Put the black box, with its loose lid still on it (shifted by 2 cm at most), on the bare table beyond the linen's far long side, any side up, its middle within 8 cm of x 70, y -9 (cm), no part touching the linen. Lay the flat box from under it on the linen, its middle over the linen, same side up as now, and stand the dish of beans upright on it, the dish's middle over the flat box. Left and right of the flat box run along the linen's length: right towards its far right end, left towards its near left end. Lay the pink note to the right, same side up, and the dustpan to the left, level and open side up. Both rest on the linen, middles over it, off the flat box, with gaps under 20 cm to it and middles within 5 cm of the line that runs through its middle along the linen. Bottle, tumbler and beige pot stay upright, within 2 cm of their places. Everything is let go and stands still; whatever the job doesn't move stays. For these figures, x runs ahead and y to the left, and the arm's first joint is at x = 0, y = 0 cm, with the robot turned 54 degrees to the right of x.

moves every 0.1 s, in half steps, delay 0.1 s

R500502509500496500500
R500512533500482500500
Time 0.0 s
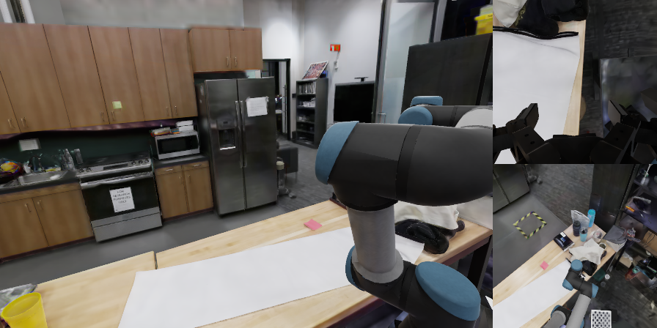C517 R633591434499600501548501412085

R500526569500464500500
R494544607500444500500
R478564639500428500500
R454586662499416498500
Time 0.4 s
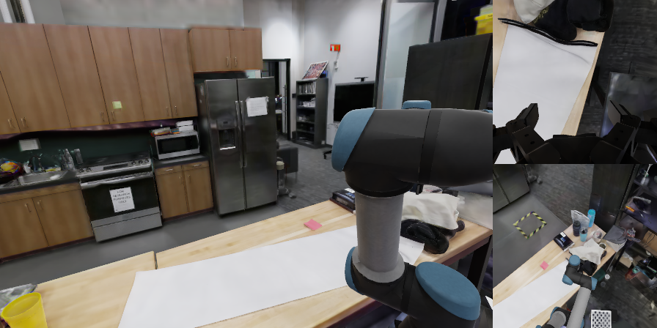C517 R633596447499600501568502426085

R426610673499408498500
R397630677499404498500
R368648668500400500500
R345658648500404500500
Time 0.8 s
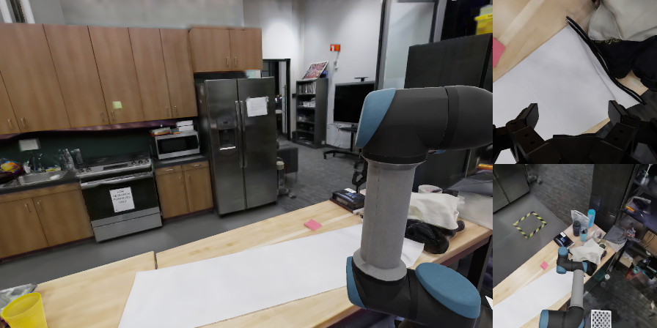C517 R619616479499600500597501475085

R332664621499408498500
R334656589499420498500
R352640561499430498500
R381610535498448501500
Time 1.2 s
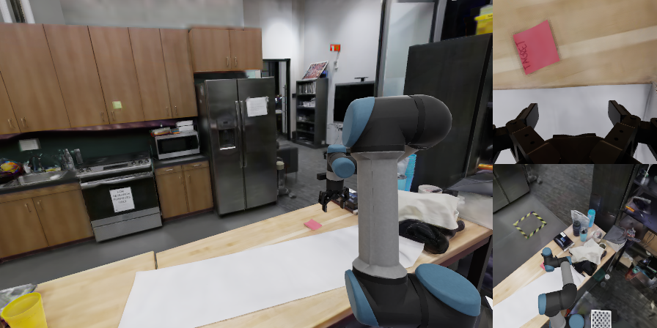C517 R590644500500600500595500530085

R424572517498466501500
R464532504500486500500
R491510500
R499504498
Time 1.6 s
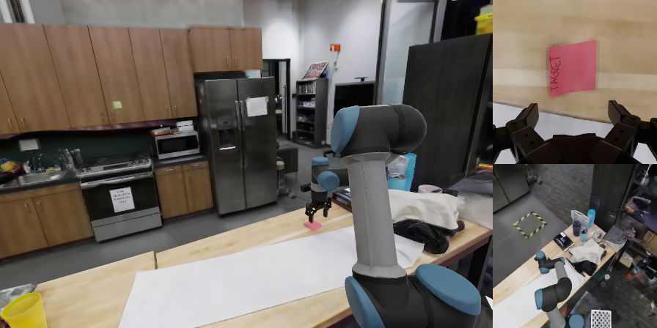C517 R578656504500600500588500548085

R498504496
R498504496
R498504496
R498502496
R499502498
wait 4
R495508509
R491514518
R487518524
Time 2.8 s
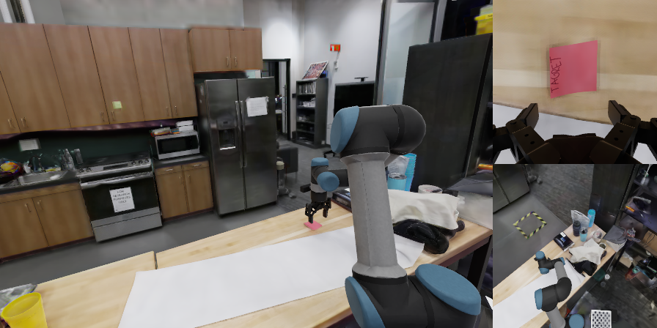C517 R577657504500600500588500548085

R489516523
R492512520
R492510520
R492510520
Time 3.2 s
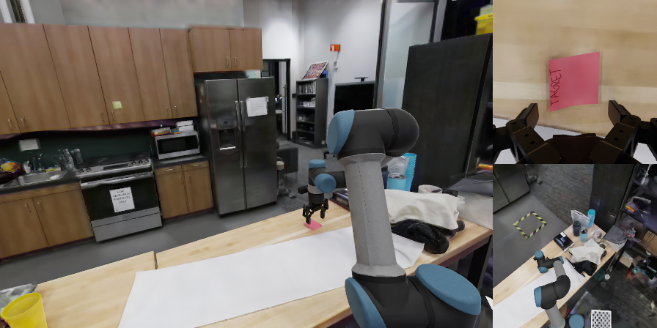C517 R575660508500600500588500548085

R493510521
R493510519
R493508517
R494506514500498500500
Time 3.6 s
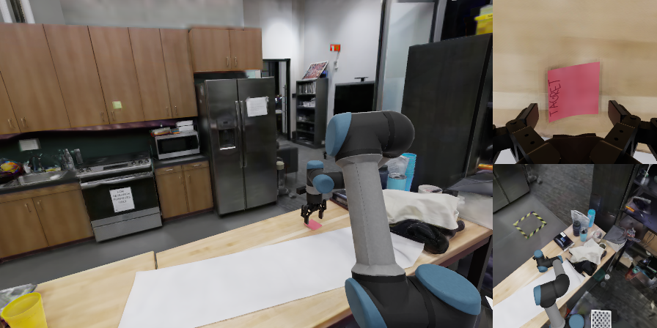C517 R574662511500600500588500548085

R494506514
R495506513
R496504511
R499504507
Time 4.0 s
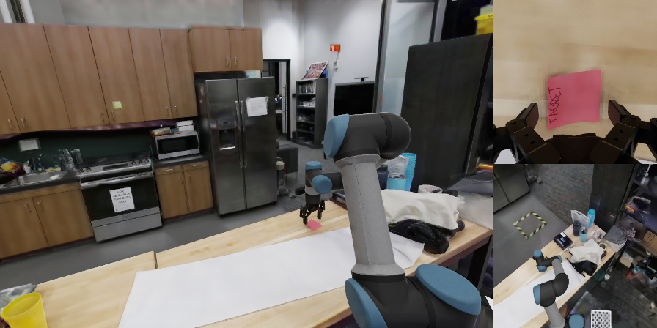C517 R573663512500600500587500549085

R500506504
R499508503
R499508503
R501508502
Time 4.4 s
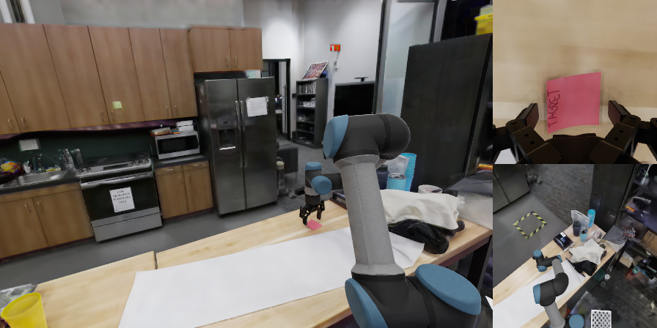C517 R573664513500600500587500549085

R501508502
R500506500
R500506500
R500506500
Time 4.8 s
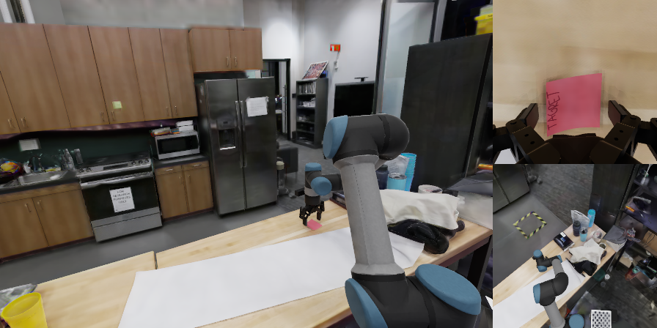C517 R573665513500600500587500549085

R501508502
R501508502
R500508500
R500506500
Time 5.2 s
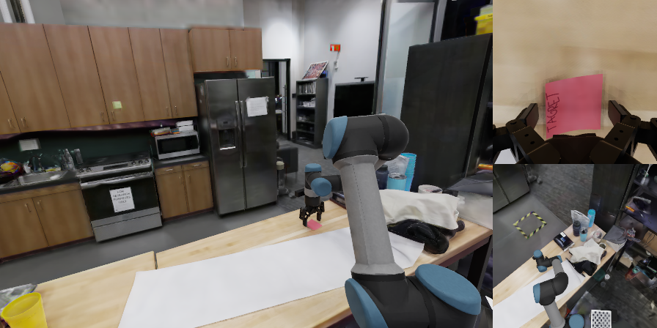C517 R573666513500600500587500549085

R500506500
R500508500
R500506500
R500504500
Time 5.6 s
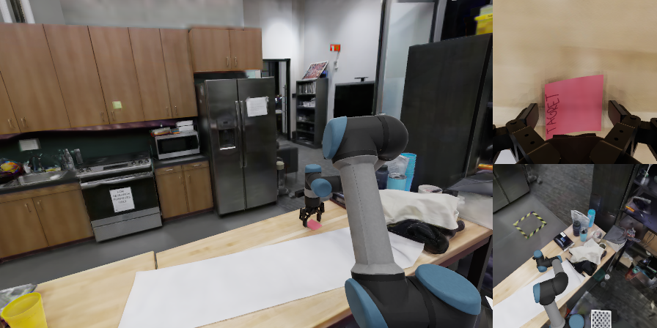C517 R573667513500600500587500549085

hold
hold
hold
R500502500500500500486
R500502500500500500486
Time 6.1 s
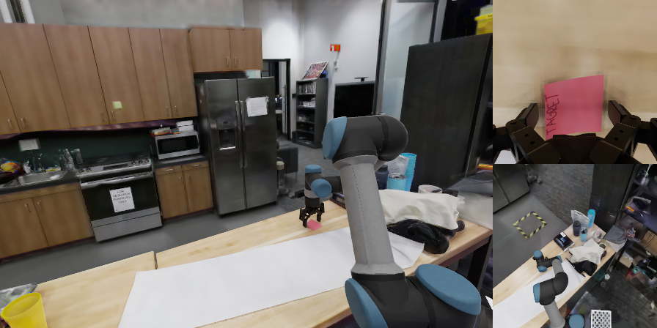C517 R573667513500600500587500549085

R500502500500500500486
hold
hold
hold
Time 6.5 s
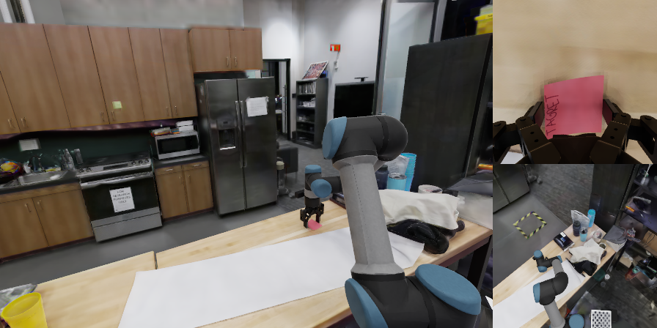C517 R573668513500600500587500549071

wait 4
R500498500500500500460
R500496500500500500460
R500494500500500500460
R502490499500500500460
